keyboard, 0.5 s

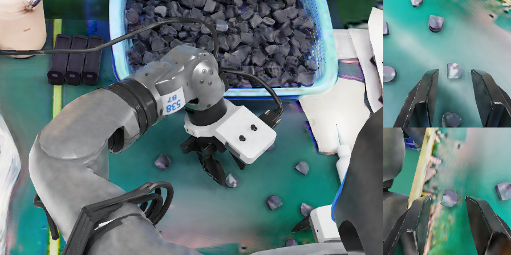R 277 689 113, -57 81 -14, -23 1 97, 33. L 181 691 207, 46 74 -49, -72 -1 -70, 33. Camera 718, 17 92 35, 98 -18 0

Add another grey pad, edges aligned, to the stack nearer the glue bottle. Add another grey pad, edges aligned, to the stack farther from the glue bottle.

R> d1 f14 L> d1 f13 s5
